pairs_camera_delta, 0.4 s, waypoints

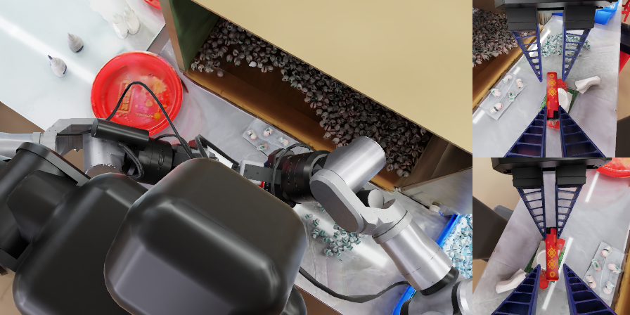R 41 51 1060, -53 9 84, 13 -97 19, 34. L -10 45 1072, 86 21 47, -13 97 -18, 18. Camera 1139, 0 -18 -98

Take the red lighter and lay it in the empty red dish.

R: position x=+70 y=+31 z=-32 rotation rx=+0.2 ry=+2.0 rz=+9.1 grip=+1 | L: position x=-72 y=-38 z=+11 rotation rx=-0.2 ry=-2.0 rz=-10.6 grip=-7
